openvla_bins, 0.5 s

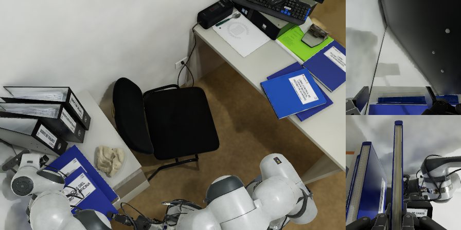R -264 422 1159, -95 -29 10, 1 -37 -93, 19. L -647 238 1278, -36 -3 93, 74 -62 26, 89. Camera 1358, 0 -39 -92

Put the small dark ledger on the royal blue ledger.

128 128 128 128 128 128 0 128 128 128 128 128 128 254
